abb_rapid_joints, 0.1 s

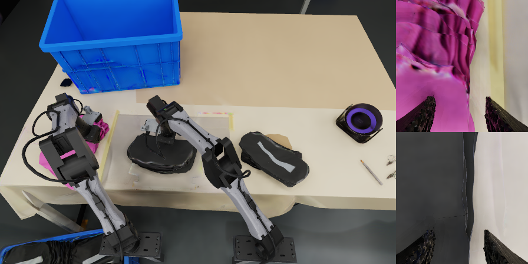R joints 43 146 136 -65 0 -39, 405 143 49, 18 16 -97, 97 -17 15, 48. L joints 32 125 102 -60 4 41, 385 455 52, 12 -1 -99, -18 -98 -1, 48. Camera -91 -5 914, 52 2 -85, 4 -100 0
T_ROB_R: MoveAbsJ [42.8,146.1,135.9,-65.3,0.4,-38.7], vmax, fine, tool0;
T_ROB_R: g_MoveTo 48.4;
T_ROB_L: MoveAbsJ [31.8,125.3,101.7,-60.1,4.2,41.1], vmax, fine, tool0;
T_ROB_L: g_MoveTo 48.2;

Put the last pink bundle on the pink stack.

T_ROB_R: MoveAbsJ [42.7,146.9,137.9,-67.1,0.4,-38.7], vmax, fine, tool0;
T_ROB_R: g_MoveTo 50.3;
T_ROB_L: MoveAbsJ [31.4,124.9,101.7,-60.4,5.6,40.2], vmax, fine, tool0;
T_ROB_L: g_MoveTo 49.9;
